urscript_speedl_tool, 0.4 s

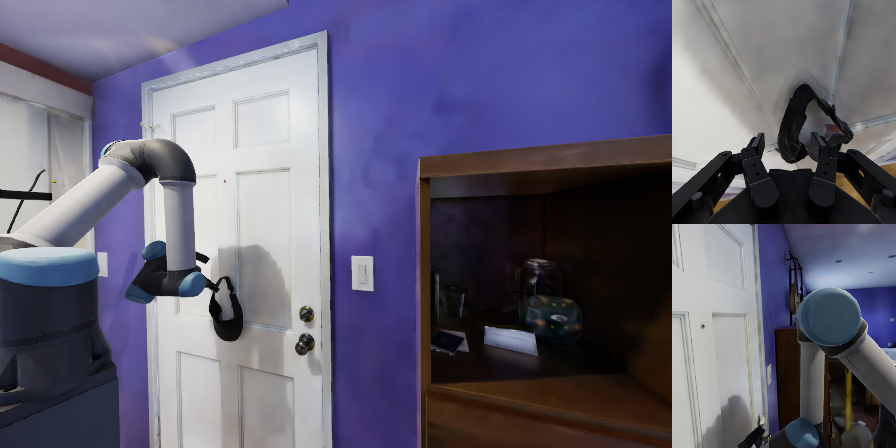R -538 276 971, 24 65 73, 87 19 -46, 58. Camera 293, 0 1 100, 100 1 0

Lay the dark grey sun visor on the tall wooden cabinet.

speedl(in_tool([-0.001, -0.001, 0.018, 0.00, 0.00, 0.00]), a=5)
rq_move(82)
